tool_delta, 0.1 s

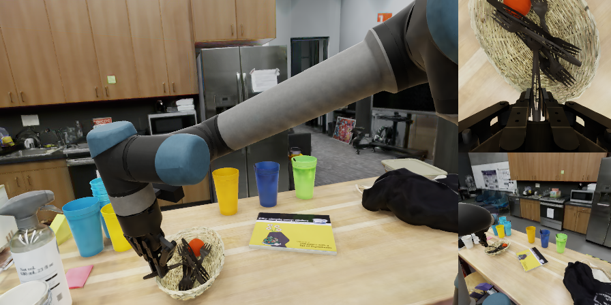R -172 347 460, 9 99 15, 84 1 -54, 12. Camera 433, -2 25 97, 100 8 0

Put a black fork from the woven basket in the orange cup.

R467500474501498500488
